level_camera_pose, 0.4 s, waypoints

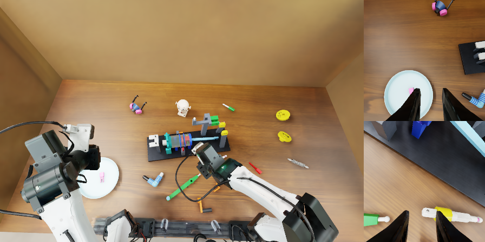R 106 820 248, -13 90 43, 79 -17 59, 29. L -292 583 219, -4 77 63, 100 5 0, 24. Camera 895, 0 87 49, 100 0 0
R527705312487590543579483559029 L427646305496577563600505500024

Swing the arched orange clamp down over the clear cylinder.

R526702307484592535594503533031 L427646305496577563600505501024
